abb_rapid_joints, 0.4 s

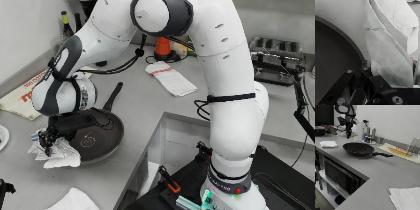R joints 24 24 9 -126 33 155 -3, 474 345 354, -3 33 -94, -8 94 34, 55. Camera -261 488 1088, 60 -50 -62, -64 -77 0
MoveAbsJ [23.8,23.8,9.1,-125.9,33.0,155.0,-2.9], vmax, fine, tool0;
g_MoveTo 55.0;

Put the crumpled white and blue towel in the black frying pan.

MoveAbsJ [15.9,24.5,7.9,-122.2,29.1,145.9,-16.4], vmax, fine, tool0;
g_MoveTo 16.8;
